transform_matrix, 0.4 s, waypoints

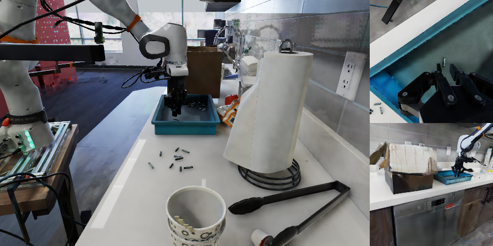R 576 -79 40, 0 0 -100, 74 67 -1, 26. Camera 383 -968 380, 23 89 -39, 97 -25 0
matrix: -0.668 0.744 -0.005 0.576 0.744 0.668 -0.003 -0.079 0.001 -0.005 -1.000 0.040; gripper: 0.026

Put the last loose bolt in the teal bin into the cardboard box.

matrix: -0.667 0.745 0.002 0.577 0.745 0.667 0.005 -0.079 0.002 0.005 -1.000 0.015; gripper: 0.025
